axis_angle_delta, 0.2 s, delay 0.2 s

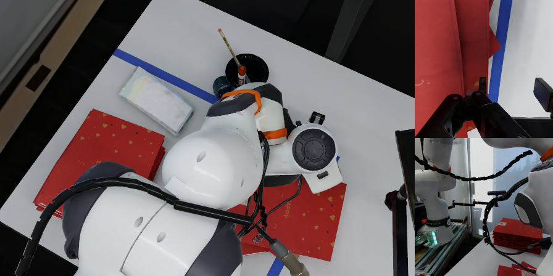R 568 -338 101, 43 -7 -90, 87 -25 43, 60. Camera 50 -183 1251, 40 5 -91, 12 -99 0

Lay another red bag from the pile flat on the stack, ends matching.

position: 0.4 -0.4 -2.2; rotation: -0.64 -0.34 0.69 4.6; gripper: 6.0
